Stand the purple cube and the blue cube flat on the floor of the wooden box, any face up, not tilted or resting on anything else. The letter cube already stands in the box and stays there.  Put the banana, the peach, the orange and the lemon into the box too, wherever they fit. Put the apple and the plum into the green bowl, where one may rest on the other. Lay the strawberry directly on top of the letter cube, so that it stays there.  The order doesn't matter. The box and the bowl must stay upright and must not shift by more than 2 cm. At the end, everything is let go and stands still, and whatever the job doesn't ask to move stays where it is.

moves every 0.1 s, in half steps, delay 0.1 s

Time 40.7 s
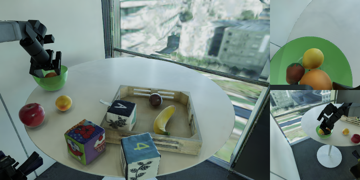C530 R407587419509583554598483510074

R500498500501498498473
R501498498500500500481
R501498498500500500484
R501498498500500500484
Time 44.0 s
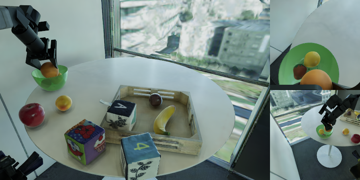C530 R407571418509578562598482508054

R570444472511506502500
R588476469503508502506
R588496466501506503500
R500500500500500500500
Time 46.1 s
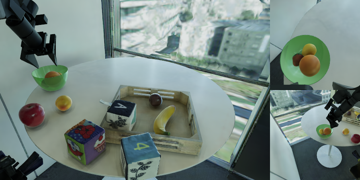C530 R411566409510580559598482508074

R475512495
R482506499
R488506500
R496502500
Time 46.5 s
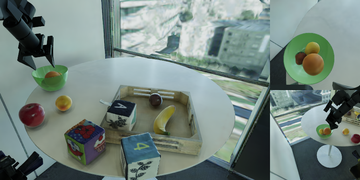C530 R408568408510581557598482510074

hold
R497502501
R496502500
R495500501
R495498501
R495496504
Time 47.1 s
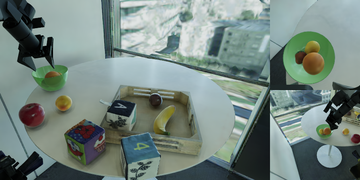C530 R408569407511582556598481509074

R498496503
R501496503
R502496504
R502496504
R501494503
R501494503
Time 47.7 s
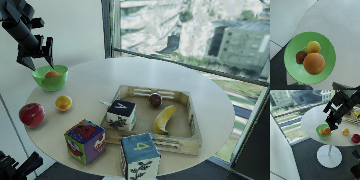C530 R407569408511582556598481509074

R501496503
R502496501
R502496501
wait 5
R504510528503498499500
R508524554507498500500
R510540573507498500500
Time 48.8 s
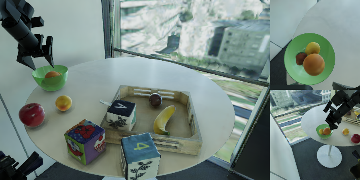C530 R407567409511580559598481508074

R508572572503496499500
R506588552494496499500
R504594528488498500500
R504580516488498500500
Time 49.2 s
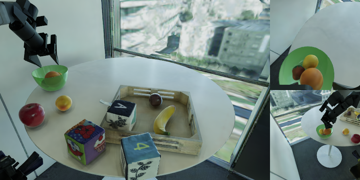C530 R408570419511577563598480508074

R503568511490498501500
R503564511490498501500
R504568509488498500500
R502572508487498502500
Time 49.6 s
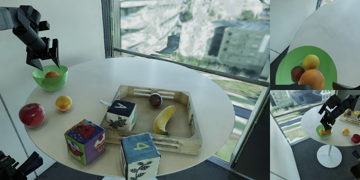C530 R408574420511578562598480508074

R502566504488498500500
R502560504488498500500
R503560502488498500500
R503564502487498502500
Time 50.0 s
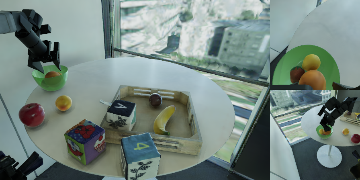C530 R408577420511579561598480508074

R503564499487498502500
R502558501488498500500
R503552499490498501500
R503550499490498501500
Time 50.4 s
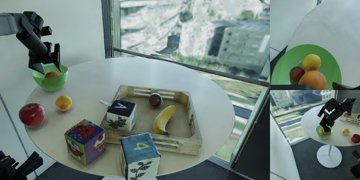C530 R408579420511580560598480509074

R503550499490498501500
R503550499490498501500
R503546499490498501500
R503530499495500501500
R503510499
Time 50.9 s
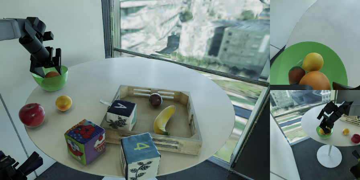C530 R408585420510582556598481510074

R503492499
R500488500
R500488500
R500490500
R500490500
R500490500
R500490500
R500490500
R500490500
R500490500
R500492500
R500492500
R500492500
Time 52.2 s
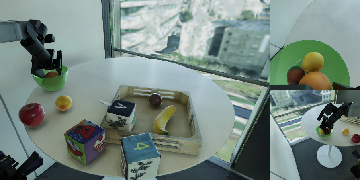C530 R408586420510582556598481511074

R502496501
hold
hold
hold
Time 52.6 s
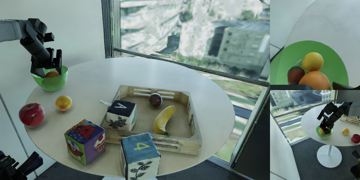C530 R408585420510582556598481510074

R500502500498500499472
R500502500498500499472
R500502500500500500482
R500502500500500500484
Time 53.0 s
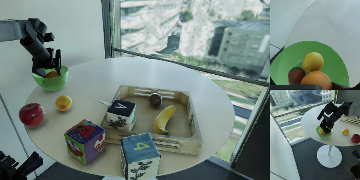C530 R408585420510582556598481510063

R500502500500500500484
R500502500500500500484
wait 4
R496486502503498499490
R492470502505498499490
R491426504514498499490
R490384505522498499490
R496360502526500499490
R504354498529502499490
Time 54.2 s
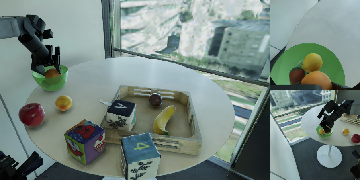C530 R408579421510580560598480510063

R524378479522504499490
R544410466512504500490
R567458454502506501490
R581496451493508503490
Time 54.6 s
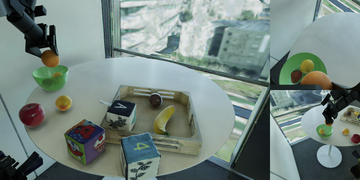C530 R412559419512571570598479505063

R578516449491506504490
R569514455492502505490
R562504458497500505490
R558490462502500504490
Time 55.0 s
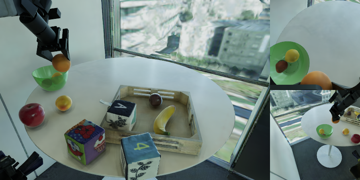C530 R427561410516575564598481499063

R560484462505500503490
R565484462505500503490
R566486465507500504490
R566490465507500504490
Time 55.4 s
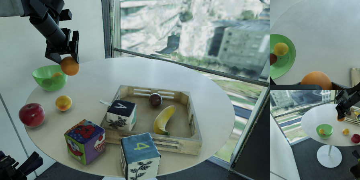C530 R439561402517576563598483494063

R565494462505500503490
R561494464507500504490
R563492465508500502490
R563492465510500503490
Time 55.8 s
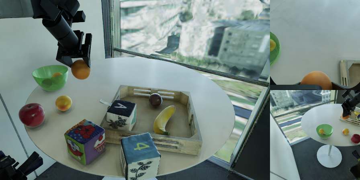C530 R452561395518575563598485489063

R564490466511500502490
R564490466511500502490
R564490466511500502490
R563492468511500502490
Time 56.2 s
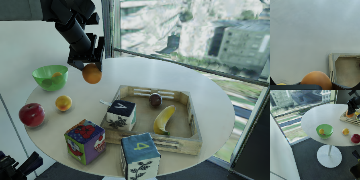C530 R464561387520574564598487484063

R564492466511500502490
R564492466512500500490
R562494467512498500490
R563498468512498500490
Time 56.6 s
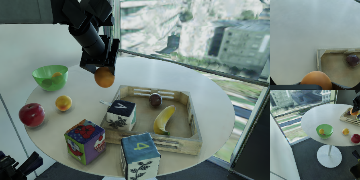C530 R477561380523571566597489479063

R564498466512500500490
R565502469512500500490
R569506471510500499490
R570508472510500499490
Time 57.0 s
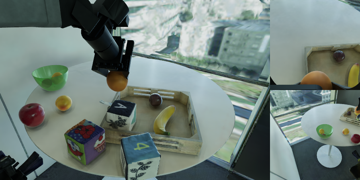C530 R489559372526568569596490473063

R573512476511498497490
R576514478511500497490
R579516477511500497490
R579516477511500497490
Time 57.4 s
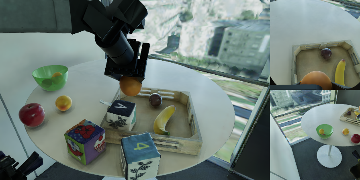C530 R500559364530564570594490469063

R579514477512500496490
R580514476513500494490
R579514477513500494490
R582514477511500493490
